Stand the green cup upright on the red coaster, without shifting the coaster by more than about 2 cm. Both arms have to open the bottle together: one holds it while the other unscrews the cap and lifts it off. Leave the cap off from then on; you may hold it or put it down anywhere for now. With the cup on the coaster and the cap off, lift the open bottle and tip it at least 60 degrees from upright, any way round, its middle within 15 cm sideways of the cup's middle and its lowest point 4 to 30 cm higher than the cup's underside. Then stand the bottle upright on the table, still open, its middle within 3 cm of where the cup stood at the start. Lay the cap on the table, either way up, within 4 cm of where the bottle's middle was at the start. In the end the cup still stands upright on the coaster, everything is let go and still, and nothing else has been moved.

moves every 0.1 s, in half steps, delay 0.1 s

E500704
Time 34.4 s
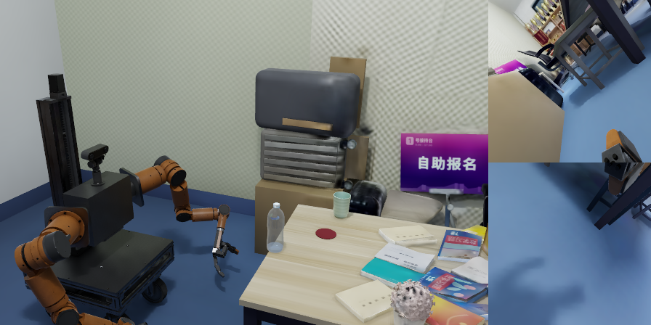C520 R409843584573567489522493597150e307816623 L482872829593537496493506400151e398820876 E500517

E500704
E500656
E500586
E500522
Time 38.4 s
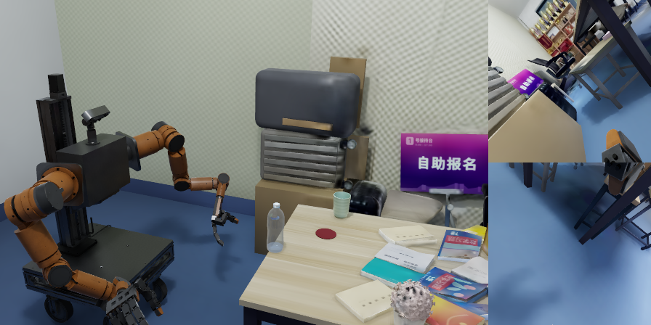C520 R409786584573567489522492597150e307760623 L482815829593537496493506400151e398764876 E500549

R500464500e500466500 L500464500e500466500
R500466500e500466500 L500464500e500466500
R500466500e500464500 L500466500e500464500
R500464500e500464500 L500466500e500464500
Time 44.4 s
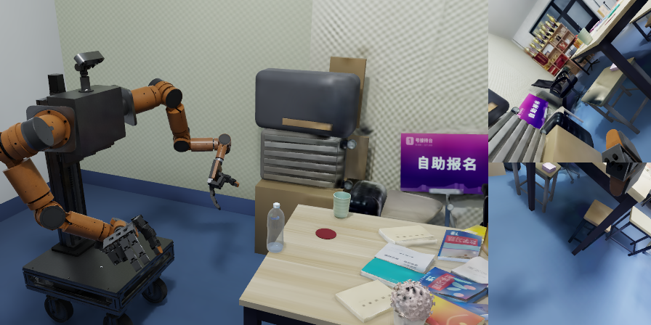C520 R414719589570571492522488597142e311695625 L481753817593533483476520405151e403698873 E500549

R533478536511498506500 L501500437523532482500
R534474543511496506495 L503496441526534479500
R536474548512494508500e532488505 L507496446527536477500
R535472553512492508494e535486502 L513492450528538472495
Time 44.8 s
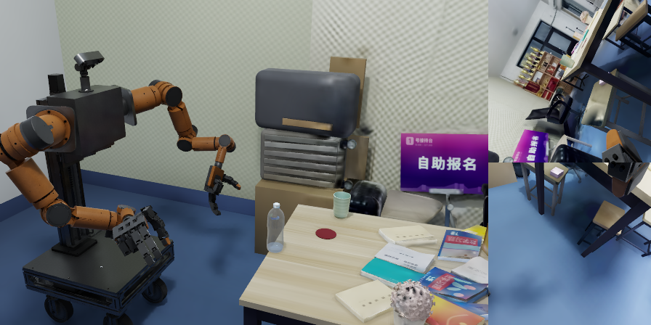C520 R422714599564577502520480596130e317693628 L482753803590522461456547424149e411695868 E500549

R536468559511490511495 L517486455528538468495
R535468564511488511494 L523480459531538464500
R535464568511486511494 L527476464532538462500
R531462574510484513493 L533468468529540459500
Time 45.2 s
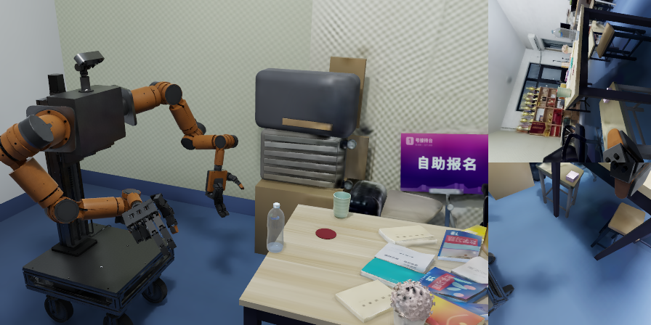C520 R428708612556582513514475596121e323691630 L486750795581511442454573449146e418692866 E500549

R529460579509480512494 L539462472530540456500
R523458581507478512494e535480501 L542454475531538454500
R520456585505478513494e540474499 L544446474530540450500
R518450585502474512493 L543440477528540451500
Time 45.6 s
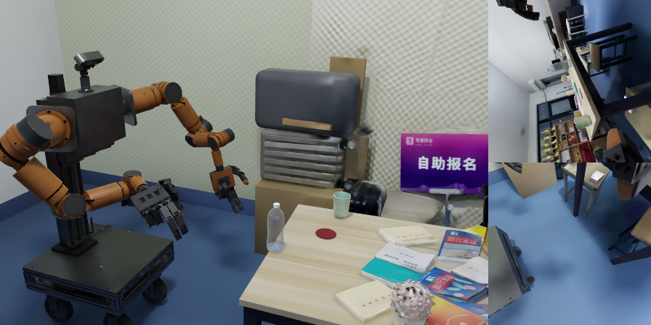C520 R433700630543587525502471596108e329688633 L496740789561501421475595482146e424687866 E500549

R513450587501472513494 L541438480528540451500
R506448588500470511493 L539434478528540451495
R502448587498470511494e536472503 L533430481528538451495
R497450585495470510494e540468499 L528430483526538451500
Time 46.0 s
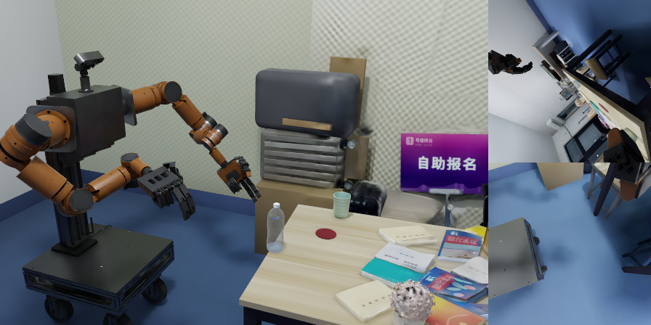C520 R434690649526591533483471594095e335683636 L505725784533502406512599506141e430682870 E500549

R493444582492468507494 L522432485526538451500e537460539
R487448578490468508493 L515434490527536453500e538456541
R485450577488468507495 L509436490526536458500
R482452574487468505495e535466497 L502444495525534460500
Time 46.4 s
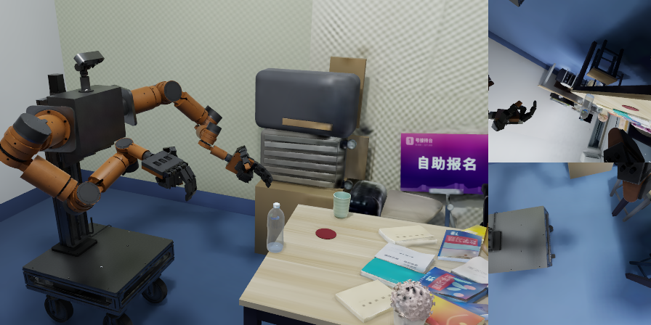C520 R432679667511595529461477589083e342677637 L508710781507515401550585516141e436674879 E500549

R478452569487468505495e538462492 L497450499525534460500
R478452558484468502494 L492458501523532465500
R477456556484470502495 L488464507522528468500e529442540
R475462551484472502495 L485472510523528470496e528438538
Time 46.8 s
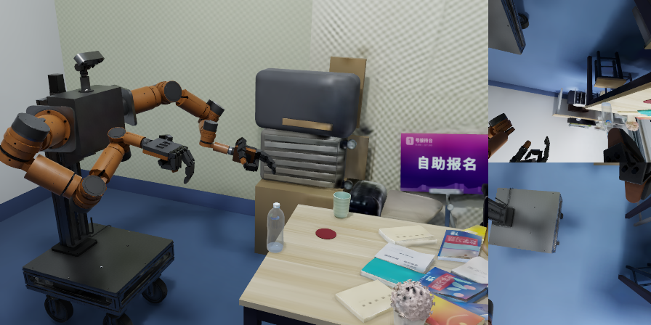C520 R426669681501598518441486579071e348671638 L506700781489533406575565514141e441665888 E500549

R474464549485474499500 L485476510524526473500
R474468542485476499500e522472500 L484482515521522477500
R476468537485476499500e521472498 L483486517518522480500
R479470530486480497493 L483488517517520483500
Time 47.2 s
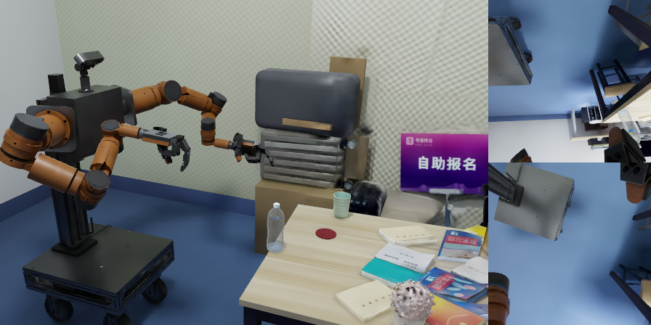C520 R420661691499600504425496566064e352666640 L502696784479552417588546507137e446652895 E500549

R479476530488482496493 L483490517517516483500
R489488515493490498500 L491494510509508490500
R499496503
hold
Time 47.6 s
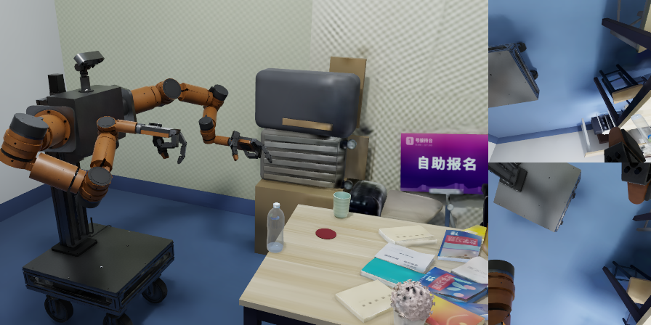C520 R418659694500600500421500561060e353665641 L500695786478558421591541504137e448645897 E500549

hold
B505499501
B510499501
B515498501
B519497500
B520496500
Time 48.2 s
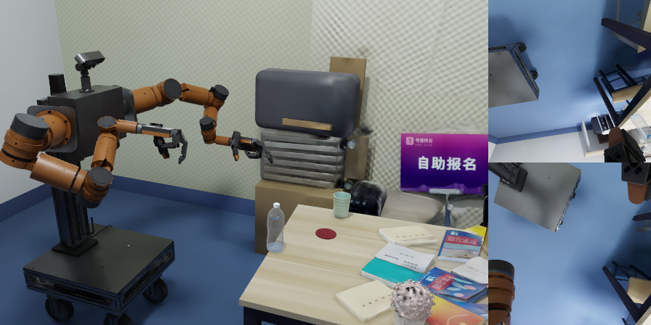C520 R420659693500600500421500561060e355665640 L502695785478558421591541504137e450645896 E500549

B521496500
B521496500
B521496500
B521495500
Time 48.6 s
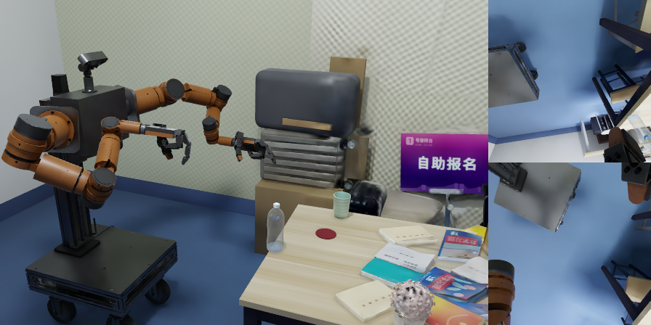C520 R424659691500600500421500561060e359665637 L506695783478558421591541504137e454645894 E500549

B521495500
B521495500
B521495500
B521495500
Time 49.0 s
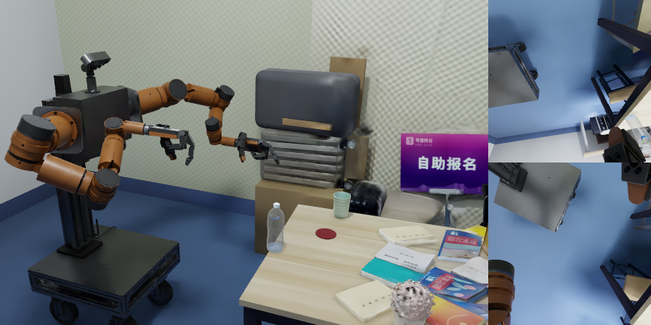C520 R429659688500600500421500561060e364665635 L511695780478558421591541504137e459645891 E500549

B521495500
B521496500
B521496500
B521496500
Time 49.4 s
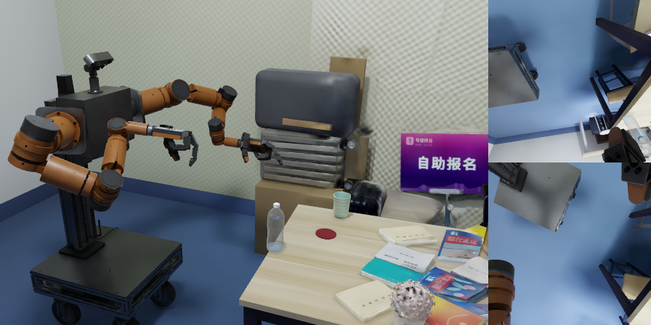C520 R432659686500600500421500561060e368665633 L514695778478558421591541504137e462645889 E500549

B522495500
B522495500
B522495500
B521495500
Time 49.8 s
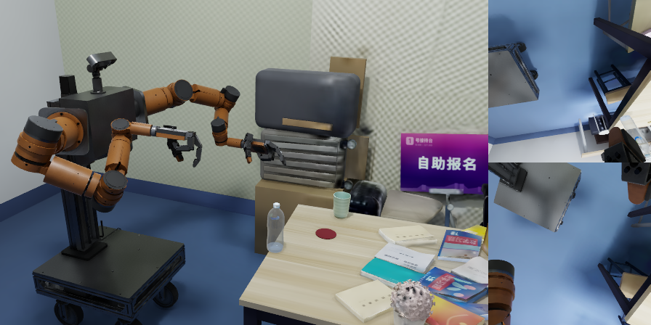C520 R437659683500600500421500561060e372665630 L519695775478558421591541504137e467645887 E500549

B521495500
B521495500
B521496500
B521496500
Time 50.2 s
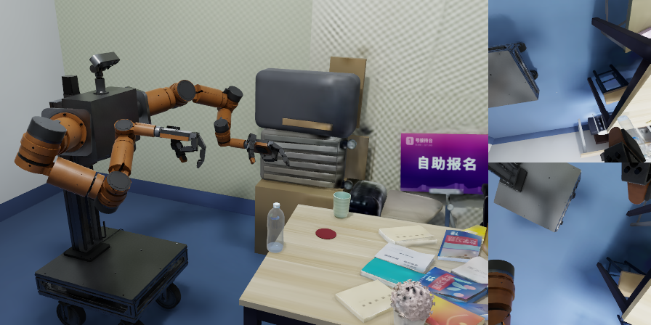C520 R441659681500600500421500561060e376665628 L523695773478558421591541504137e471645884 E500549

B521496500
B521495500
B521495500
B521495500
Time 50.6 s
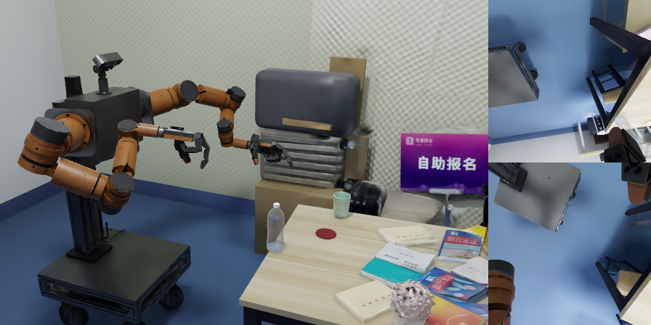C520 R445659678500600500421500561060e380665625 L527695770478558421591541504137e475645882 E500549

B521495500
B521495500
B521496500
B522496500
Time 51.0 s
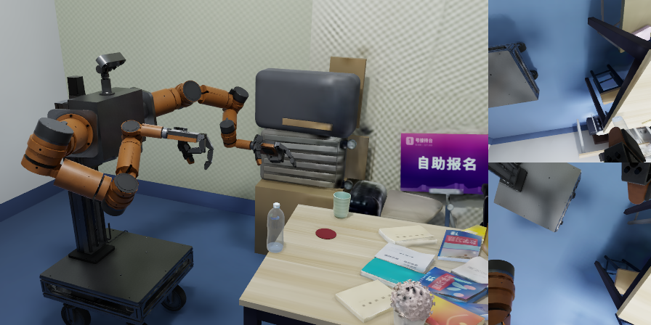C520 R449659676500600500421500561060e385665623 L531695768478558421591541504137e479645879 E500549

B522496500
B522495500
B521495500
B521495500
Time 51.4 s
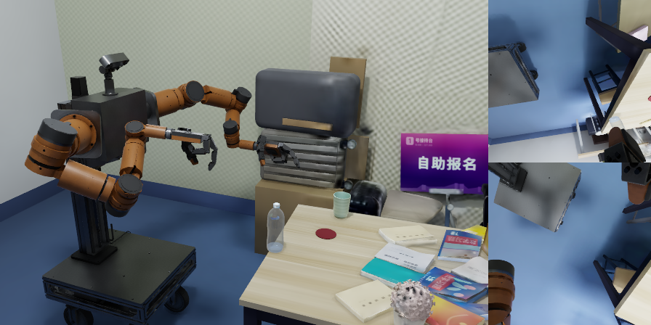C520 R454659673500600500421500561060e389665620 L536695765478558421591541504137e484645877 E500549

B521495500
B521495500
B521495500
B521496500
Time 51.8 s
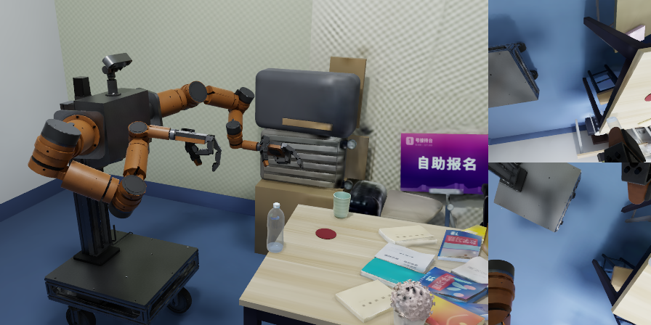C520 R458659671500600500421500561060e393665618 L540695763478558421591541504137e488645874 E500549

B521496500
B521496500
B521495500
B521495500
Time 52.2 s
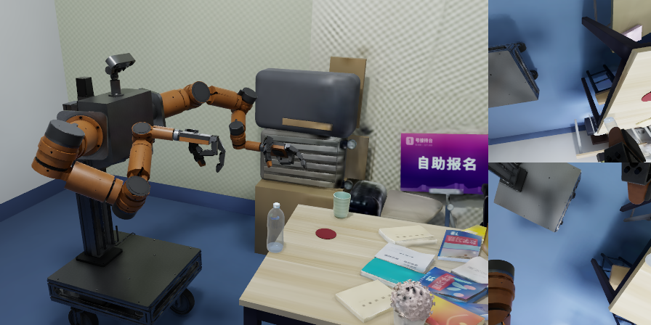C520 R462659669500600500421500561060e397665615 L544695761478558421591541504137e492645872 E500549

B521495500
B521495500
B521496500
B522496500
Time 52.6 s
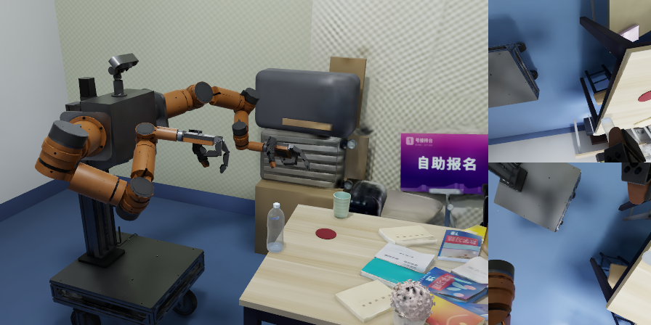C520 R466659666500600500421500561060e402665613 L548695758478558421591541504137e496645869 E500549

B522496500
B522495500
B521495500
B521495500
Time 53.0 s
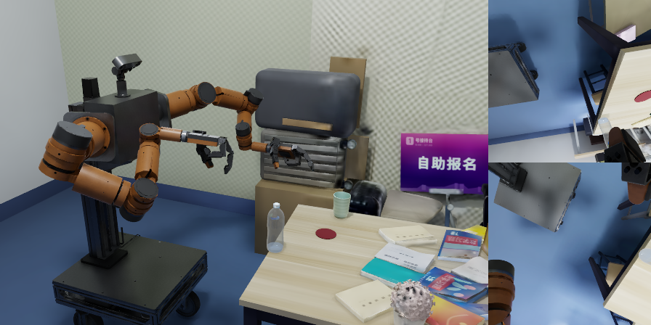C520 R471659664500600500421500561060e406665611 L553695756478558421591541504137e501645867 E500549

B521495500
B521495500
B521495500
B521496500
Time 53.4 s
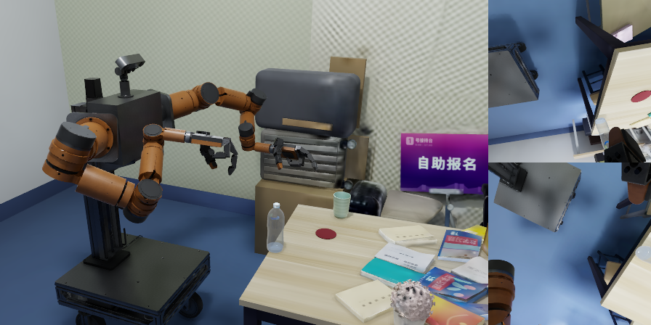C520 R475659661500600500421500561060e410665608 L557695753478558421591541504137e505645865 E500549

B521496500
B521496500
B521495500
B521495500
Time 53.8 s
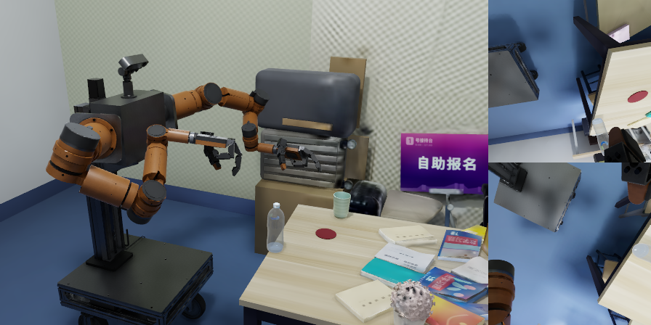C520 R479659659500600500421500561060e414665606 L561695751478558421591541504137e509645862 E500549

B521495500
B521495500
B522495500
B522496500
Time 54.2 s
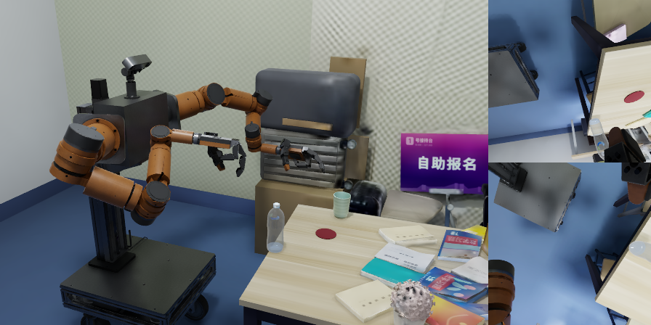C520 R483659656500600500421500561060e419665603 L565695748478558421591541504137e513645860 E500549

B522496500
B521496500
B521495500
B521495500
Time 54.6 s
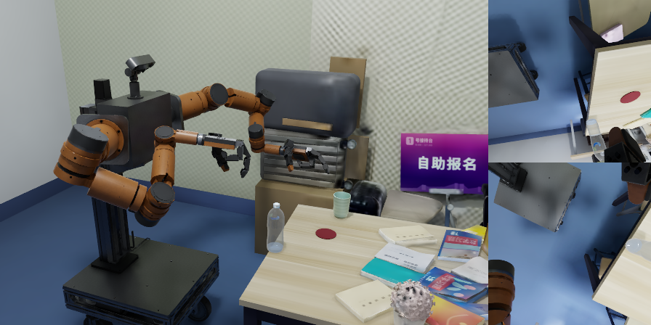C520 R488659654500600500421500561060e423665601 L570695746478558421591541504137e518645857 E500549

B521495500
B521495500
B521495500
B521495500
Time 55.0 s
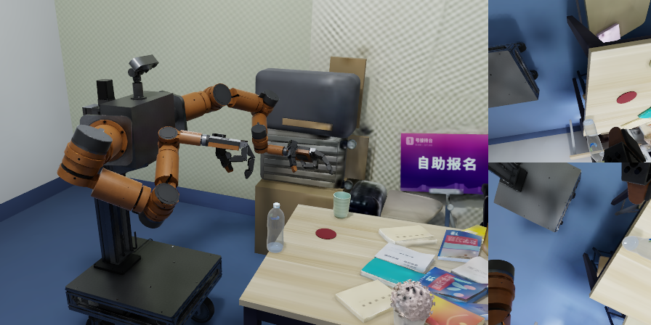C520 R492659651500600500421500561060e427665598 L574695743478558421591541504137e522645855 E500549

B521496501
B521496500
B521496500
B521495500
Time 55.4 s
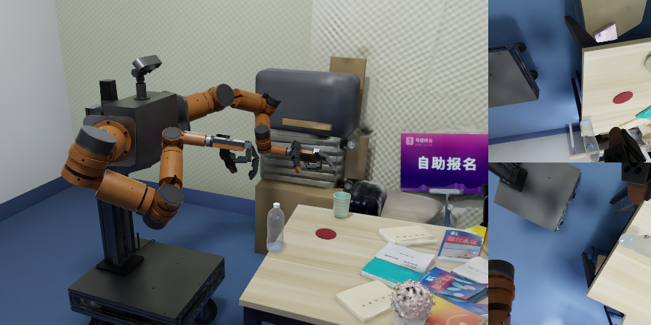C520 R496659649500600500421500561060e431665596 L578695741478558421591541504137e526645852 E500549

B521495500
B522495500
B522495500
B522495500
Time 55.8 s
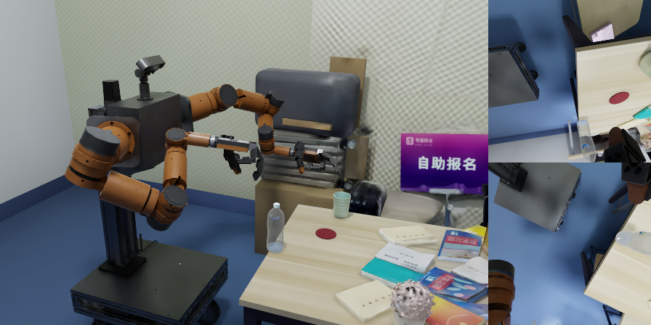C520 R500659646500600500421500561060e435665593 L582695738478558421591541504137e530645850 E500549

B521495500
B521496500
B521496500
B521496500
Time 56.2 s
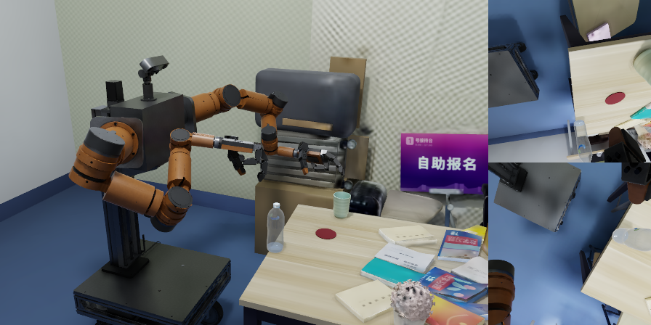C520 R505659644500600500421500561060e440665591 L587695736478558421591541504137e535645847 E500549

B521495500
B521495500
B521495500
B521495500
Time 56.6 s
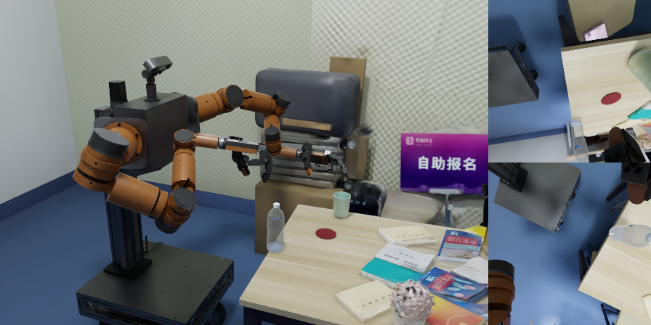C520 R509659641500600500421500561060e444665588 L591695734478558421591541504137e539645845 E500549

B521496500
B521496500
B521496500
B521495500
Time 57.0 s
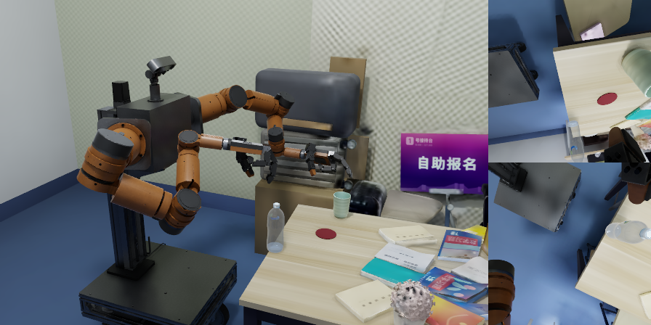C520 R513659639500600500421500561060e448665586 L595695731478558421591541504137e543645842 E500549

B522495500
B522495500
B522495500
B521495500
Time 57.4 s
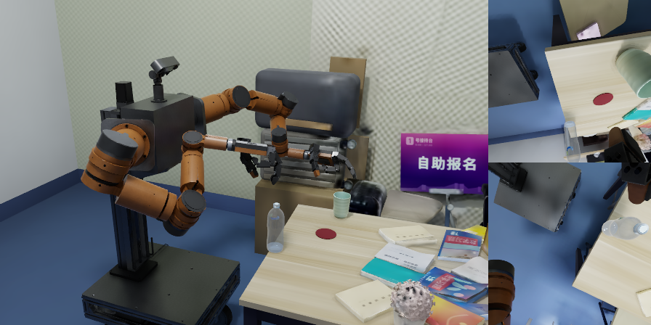C520 R517659636500600500421500561060e452665583 L599695729478558421591541504137e547645840 E500549

B521495500
B521496500
B521496500
B516496500
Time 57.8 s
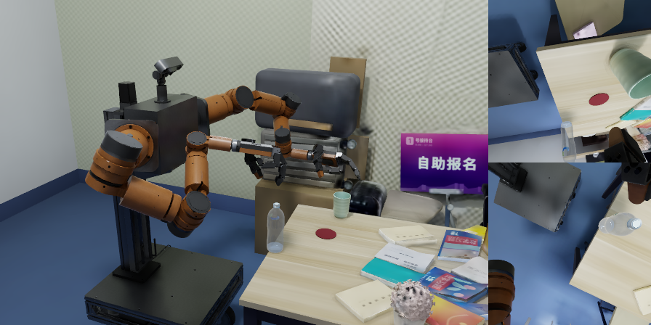C520 R521659634500600500421500561060e456665581 L604695726478558421591541504137e551645838 E500549

B511497500
B507498500
hold
hold
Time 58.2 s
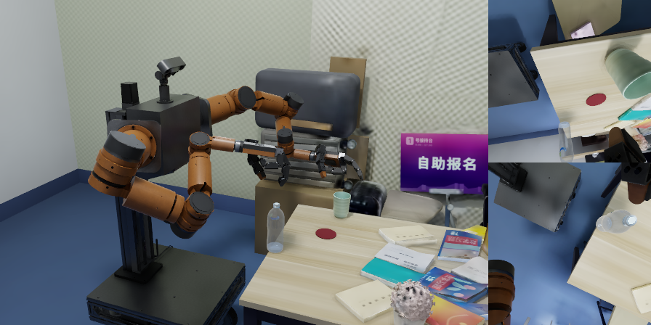C520 R523659633500600500421500561060e459665580 L606695725478558421591541504137e553646836 E500549

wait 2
L508528493
L513556484
L512564482499500503494
L512562482499500503494
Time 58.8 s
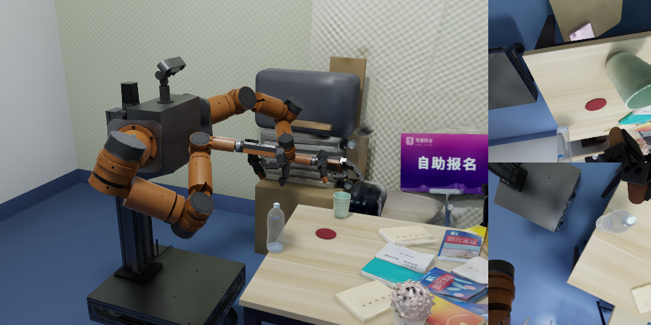C520 R524659633500600500421500561060e459665580 L608705723478557421591541504131e552652833 E500549

L506534489
L499508498e503498492
Le505492496
hold
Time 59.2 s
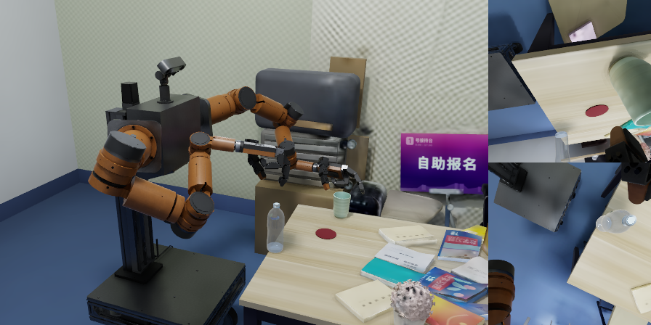C520 R524659633500600500421500561060e459665580 L609709721477557421591541504131e551656830 E500549

hold
hold
hold
hold
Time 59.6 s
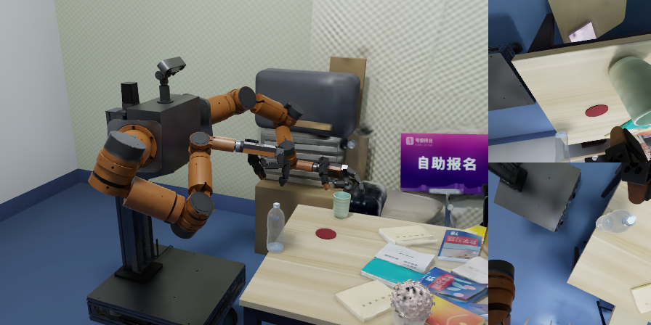C520 R524659633500600500421500561060e459665580 L609709721478557421591541504131e551657829 E500549

L499508492
L498516484
L496528474502502499495
L496538467501502497495
L497532471499500498490
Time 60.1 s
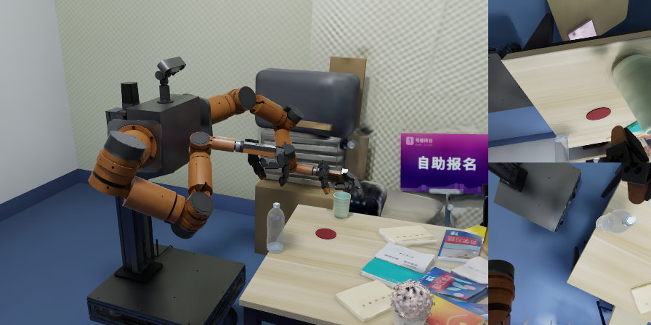C520 R524659633500600500421500561060e459665580 L609715716478558422592540503125e549661826 E500549

L499524477500500500490
L503510486501500502470
L507502495500500500471
L506498498498500501479
